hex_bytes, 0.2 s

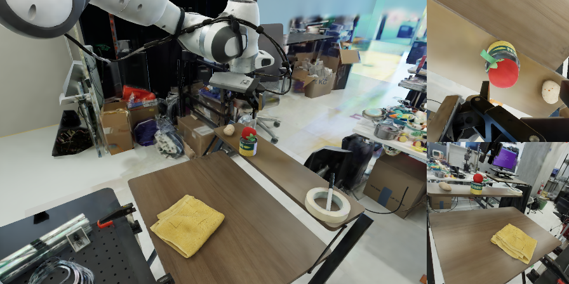R 98 355 763, 7 98 18, -88 -2 47, 81. Camera 649, 0 52 85, 100 0 0

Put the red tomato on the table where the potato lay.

7F17FC89E7F88027D614E
